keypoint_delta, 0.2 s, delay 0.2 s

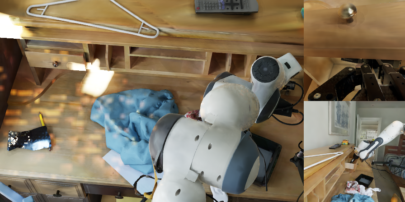R 409 1147 825, 36 83 43, -92 22 34, 10. Camera 1352, 0 83 56, 100 0 0

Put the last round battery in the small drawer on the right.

R514505509496497508514493502
